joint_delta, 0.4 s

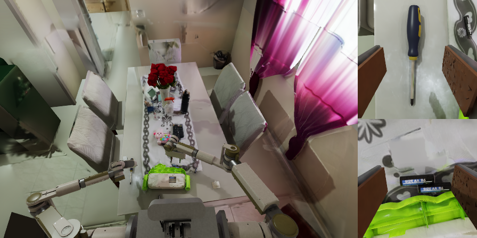R joints -18 105 -40 -106 -80 -106, 548 -2 66, 1 -1 -100, -29 -96 1, 60. L joints 23 37 -118 -44 74 -78, 489 336 129, 41 4 -91, 10 -100 0, 52. Camera -73 -2 1302, 64 -2 -77, -4 -100 0

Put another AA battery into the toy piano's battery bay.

R478512516484514462501 L504501501504502500499
